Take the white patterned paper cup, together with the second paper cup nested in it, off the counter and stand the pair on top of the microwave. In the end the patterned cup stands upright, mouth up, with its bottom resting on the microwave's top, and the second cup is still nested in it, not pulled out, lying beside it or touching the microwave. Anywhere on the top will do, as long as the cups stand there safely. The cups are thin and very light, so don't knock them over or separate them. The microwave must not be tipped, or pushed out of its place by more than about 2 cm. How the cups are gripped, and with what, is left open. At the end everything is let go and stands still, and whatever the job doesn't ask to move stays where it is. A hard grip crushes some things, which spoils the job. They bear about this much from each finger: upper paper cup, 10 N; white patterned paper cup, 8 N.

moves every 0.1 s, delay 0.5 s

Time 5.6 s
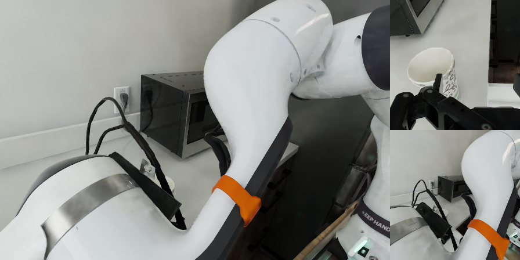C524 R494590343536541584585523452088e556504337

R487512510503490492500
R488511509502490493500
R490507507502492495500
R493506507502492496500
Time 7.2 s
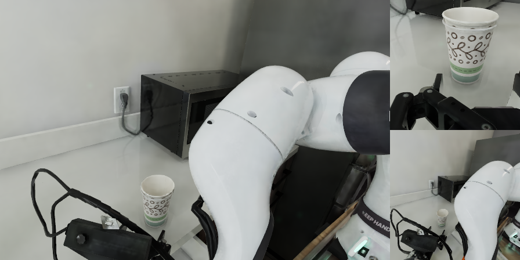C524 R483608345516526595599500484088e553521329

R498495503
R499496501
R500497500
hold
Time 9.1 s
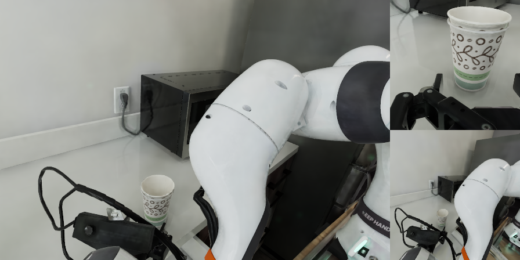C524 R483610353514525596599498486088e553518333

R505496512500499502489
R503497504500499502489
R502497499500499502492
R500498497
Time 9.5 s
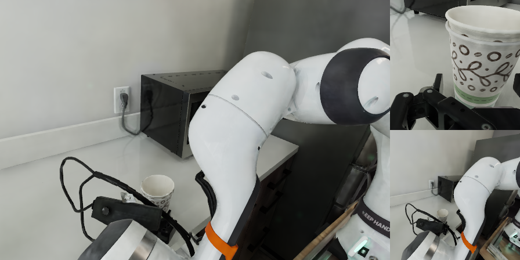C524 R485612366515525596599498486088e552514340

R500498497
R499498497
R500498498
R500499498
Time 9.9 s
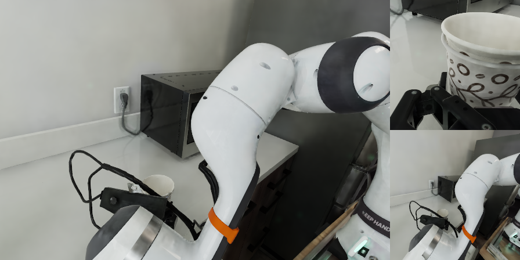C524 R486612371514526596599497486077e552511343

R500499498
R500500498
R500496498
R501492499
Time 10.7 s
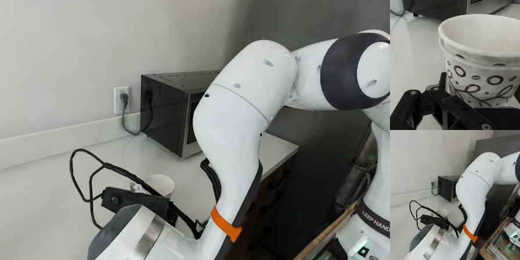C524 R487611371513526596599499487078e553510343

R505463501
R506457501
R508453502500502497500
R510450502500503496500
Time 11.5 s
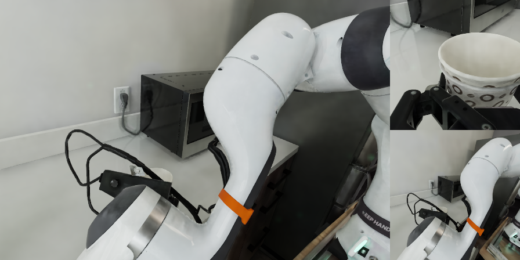C524 R485598370510526596599503489078e557501343

R509500501499503495500
R508500501499503496500
R506499500500503497500
R504498500500502498500
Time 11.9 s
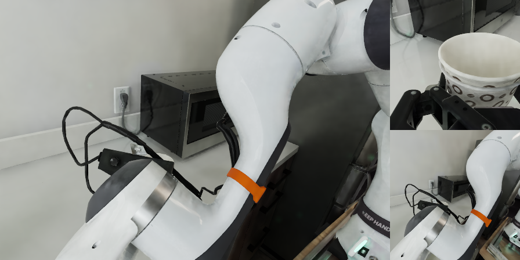C524 R485588370509526596599504489078e560494344

R501499500
R499499499
hold
hold
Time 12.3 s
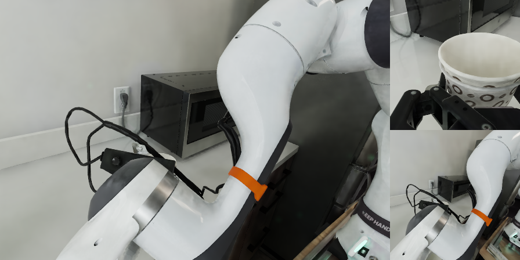C524 R487588371511526596599501488078e560494344

hold
hold
hold
hold
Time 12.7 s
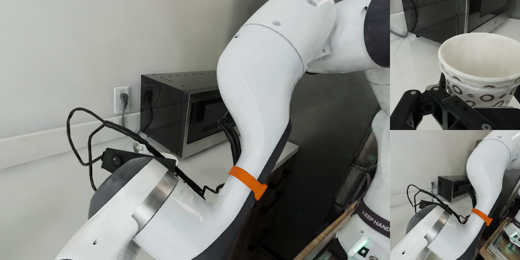C524 R488587371513526596599500487078e560494344

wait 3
R501491505
R501481511
R502464520
R503449527
R505436534
R509428538
R511426539
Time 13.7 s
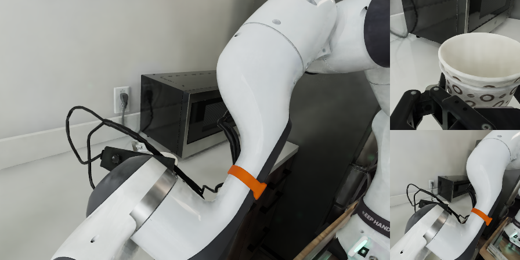C524 R487587371513526596599500486078e561493345

R512427540
R512431541500497500500
R511434543499496500500
R510439548499495500500
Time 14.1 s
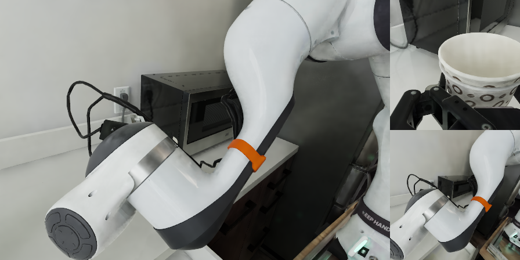C524 R486573378515526595599500484078e565487347

R509442552499495500500
R509447558500495501500
R508451563501494501500
R507462560501494500500
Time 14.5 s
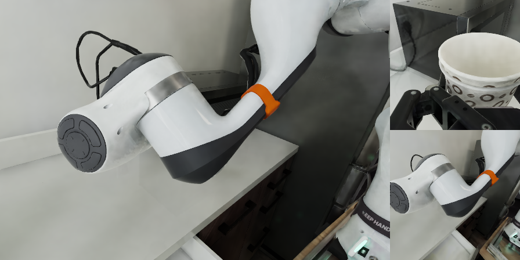C524 R488551389518525595598500482078e575475351

R506471554501494500500
R505478549502494500500
R503486534502494500500
R502490535502494500500
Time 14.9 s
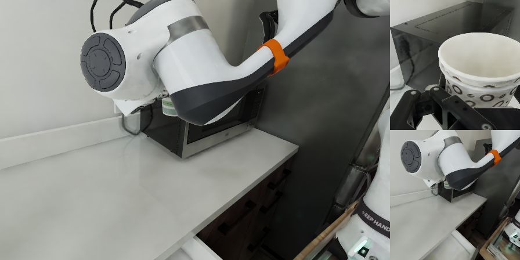C524 R490532404519527595598499481078e585467355

R502491538502494500500
R502490545502494500500
R502492537501494500500
R503494539501494500500
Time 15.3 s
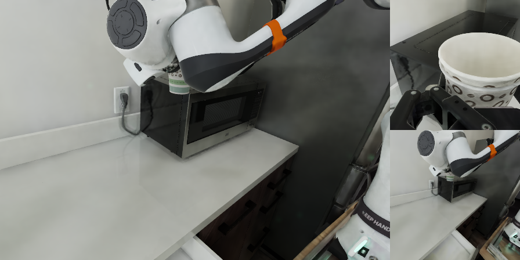C524 R492523420518527594598500481078e591463358

R503495540501494500500
R503496545502494500500
R503497536502495500500
R503499538501495499500
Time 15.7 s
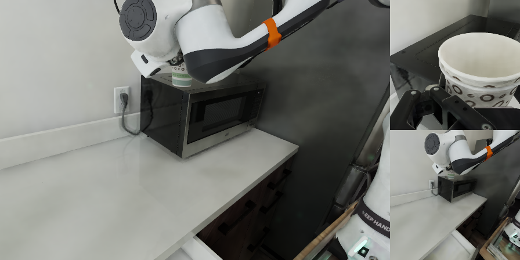C524 R493520431518527595598500482078e593462360

R502501539501495499500
R501501544501495500500
R500501537501495500500
R499503539501495500500
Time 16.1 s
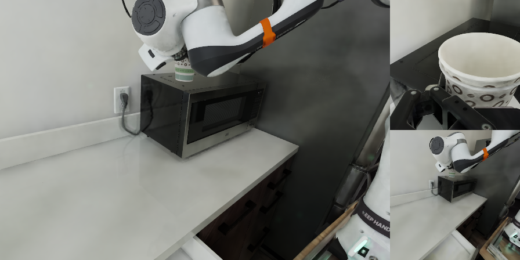C524 R495518443517527595598500482078e595462362

R497504541501495500500
R496505545501495499500
R495514547501495499500
R493522546501496499500
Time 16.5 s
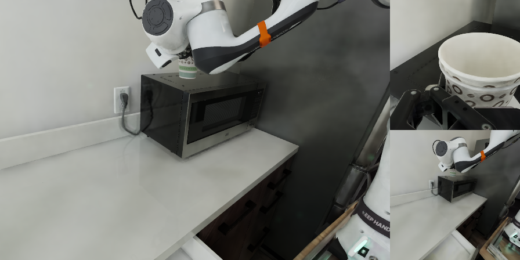C524 R497518455517527595598500482078e595462365

R491530536501496500500
R489536526501496500500
R488534515501496501500
R488531509501496502500
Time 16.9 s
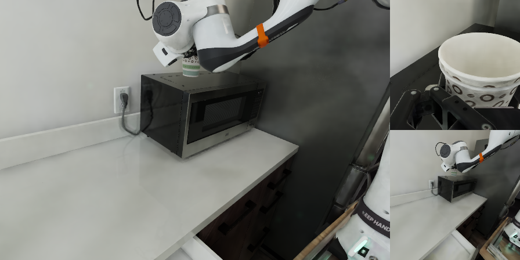C524 R499518466517527595598500483078e596463368

R489528506502496502500
R490526505502496502500
R491520505501496502510
R492514504501496502510
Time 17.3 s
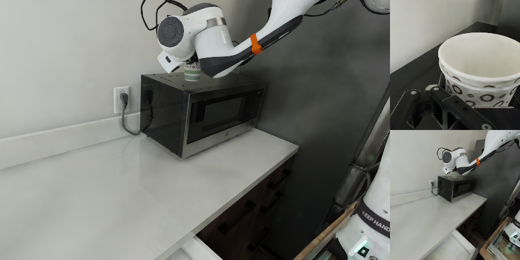C524 R501526476517527595599498483078e593465371

R492509504501496502508
R492506504501496503500
R492505504501496503500
R493505504501496503500
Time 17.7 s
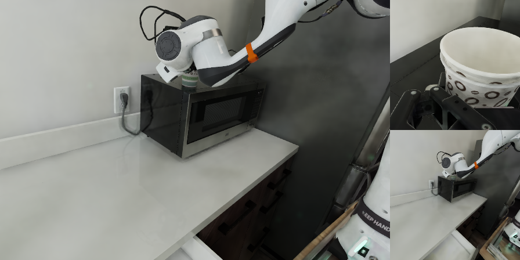C524 R500533476517526595599497483079e590467373

R495505503501497502500
R498505502
R499504500
R500502499
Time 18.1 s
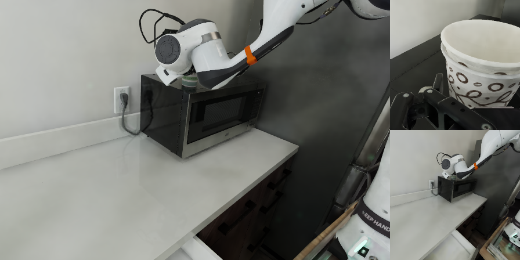C524 R499534477517526595599498483088e589467374

R505501493
R509499488
R510499481
R511496474
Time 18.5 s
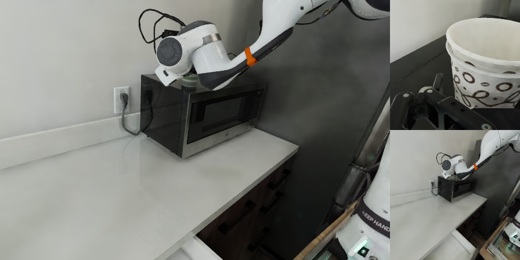C524 R497535478513526596599500486088e589468374

R509493466
R509491461
R509489457
R509488454501503499500
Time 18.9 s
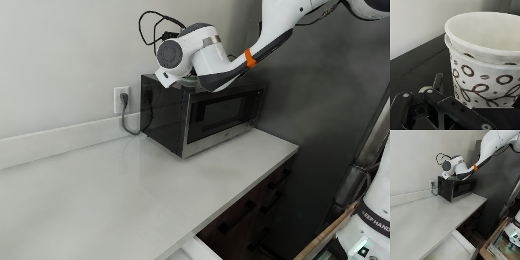C524 R498537477513526596599500486088e589468374

R510485455500504499500
R510482460499504499500
R511482467499504499500
R513485478499504499500
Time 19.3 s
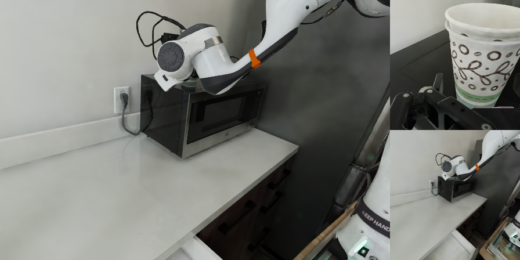C524 R497538470510526596599501489088e590466371

R514479478499504498500
R513473475499504497500
R513476478499503497500
R512482482499503497500
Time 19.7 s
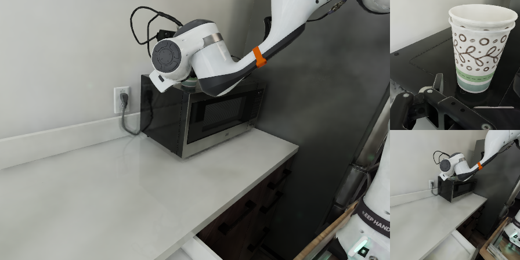C524 R495535459510525596599501490088e592465368

R513489488498503497500
R515495492498504496500
R514496493498504496500
R514496493498503496500
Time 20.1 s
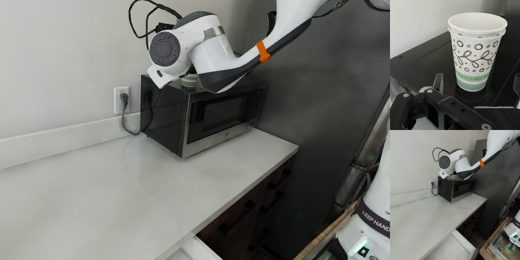C524 R494530454510525596599503489088e593463366

R511495493499502497500
R507496494
R504497496
R502499498
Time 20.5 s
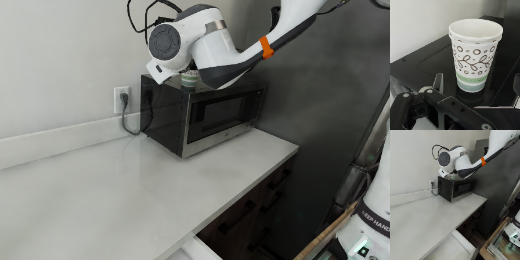C524 R495528452510525596599503489088e595462364

hold
hold
R499501502
R498501502
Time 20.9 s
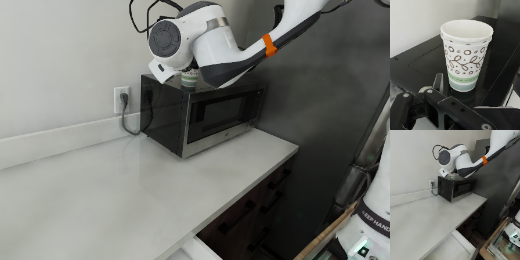C524 R497527450513526596599500487088e596462364

R498501502
R498501502
R498501502
R498501502
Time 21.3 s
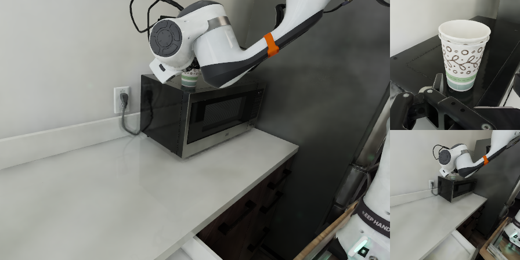C524 R498527450513526596599499486088e596461363

R498501502
R498501502
R498501501
R498501501
R498501501
R498501501
R498501501
R498500501
R498500501
R498499501
R498499501
R498499501
R498499501
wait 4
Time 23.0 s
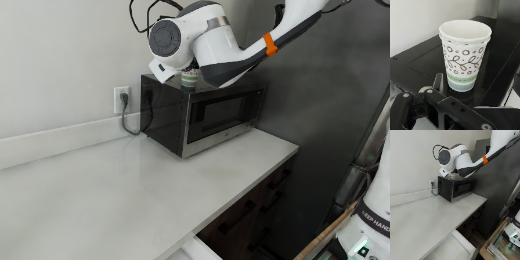C524 R498527450513526596599500486088e596462364

done
